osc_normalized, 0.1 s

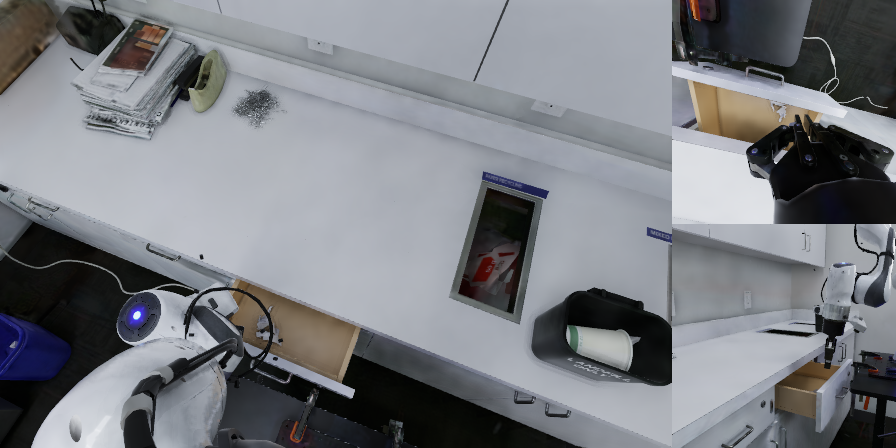R 275 317 8, 11 -5 -99, -19 98 -7, 12. Camera 220 33 867, 41 15 -90, 33 -95 -1

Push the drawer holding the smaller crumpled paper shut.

[-0.055, 0.048, -0.007, -0.004, -0.023, -0.053, 1.00]
